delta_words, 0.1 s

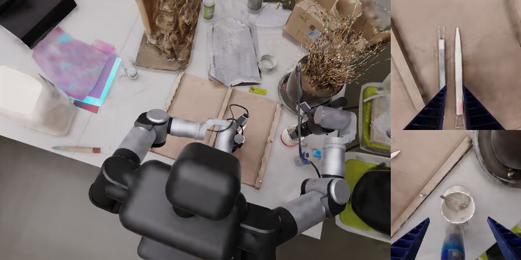R 478 1174 320, -8 98 17, 90 0 43, 102. L 180 1253 303, 25 94 24, 77 -5 -63, 28. Camera 1318, 0 96 26, 100 0 0

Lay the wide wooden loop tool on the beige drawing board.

R right 0 open 1 L open 2
